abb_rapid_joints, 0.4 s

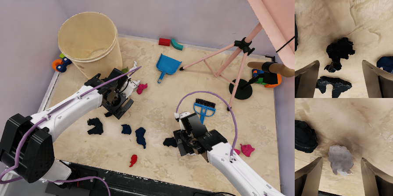R joints 34 92 50 -40 0 4, 210 -159 23, 14 8 -99, 49 -87 0, 61. L joints -20 105 71 -47 0 11, 308 196 37, 12 -8 -99, -50 -86 0, 70. Camera 147 10 755, 32 6 -94, 19 -98 0
T_ROB_R: MoveAbsJ [33.9,91.6,50.3,-39.6,0.5,4.0], vmax, fine, tool0;
T_ROB_R: g_MoveTo 61.4;
T_ROB_L: MoveAbsJ [-19.7,105.4,70.5,-47.0,0.4,11.1], vmax, fine, tool0;
T_ROB_L: g_MoveTo 70.3;

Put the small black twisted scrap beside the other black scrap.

T_ROB_R: g_MoveTo 62.0;
T_ROB_L: MoveAbsJ [-19.7,108.6,68.3,-41.5,0.4,11.1], vmax, fine, tool0;
T_ROB_L: g_MoveTo 58.1;
